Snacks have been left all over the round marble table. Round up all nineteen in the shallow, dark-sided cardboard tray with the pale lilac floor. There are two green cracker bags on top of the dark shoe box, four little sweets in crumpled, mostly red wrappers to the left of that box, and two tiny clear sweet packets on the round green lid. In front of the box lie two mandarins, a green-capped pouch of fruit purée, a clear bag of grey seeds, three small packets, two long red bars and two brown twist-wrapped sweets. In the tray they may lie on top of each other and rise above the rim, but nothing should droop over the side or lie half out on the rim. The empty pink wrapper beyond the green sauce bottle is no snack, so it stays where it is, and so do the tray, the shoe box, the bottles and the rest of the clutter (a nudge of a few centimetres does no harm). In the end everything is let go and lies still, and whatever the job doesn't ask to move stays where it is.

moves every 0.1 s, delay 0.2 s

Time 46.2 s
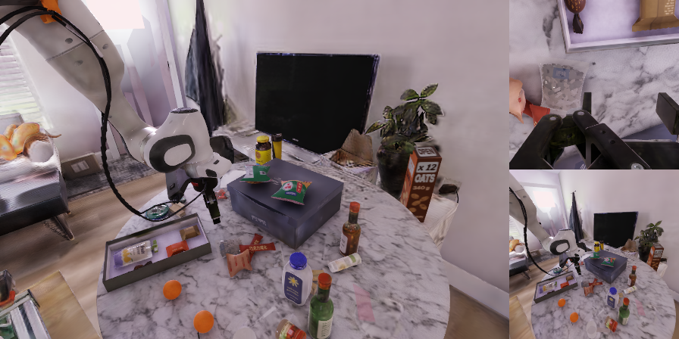C528 R467624403509600504470499595063e409476343

R580507473500512493488
R570519479500509494500
R560529484499506495500
R538534493499503497500
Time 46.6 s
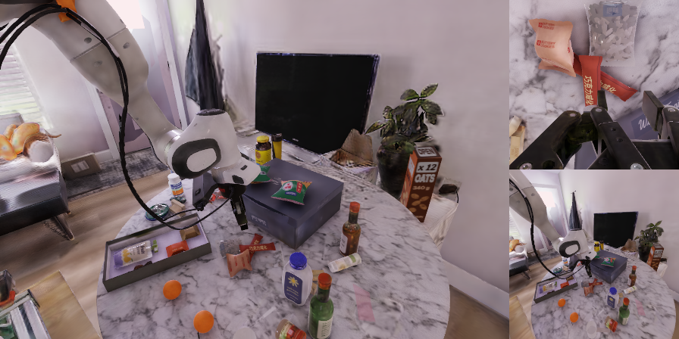C528 R490624393515599503483499599041e417479343

R520535501
R508533506
R502529507
R502525506
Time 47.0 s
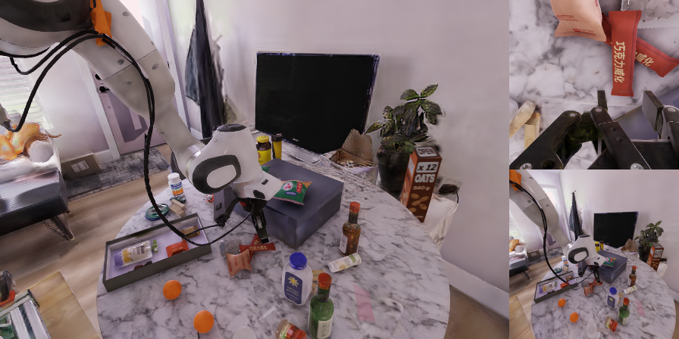C528 R499634389517599502486501599041e424486347

R503523504
R503518503
R503515503
R503510503
